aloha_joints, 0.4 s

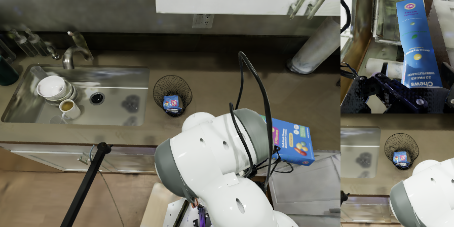R joints 59 36 -28 -163 -103 97 105, 380 -124 42, 71 -70 9, 0 -13 -99, 88. Camera 41 236 813, 45 14 -88, 29 -96 0
[1.029, 0.620, -0.483, -2.852, -1.795, 1.696, 1.830, 1.00]

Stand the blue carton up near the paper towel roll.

[0.995, 0.626, -0.473, -2.849, -1.812, 1.705, 1.834, 1.00]
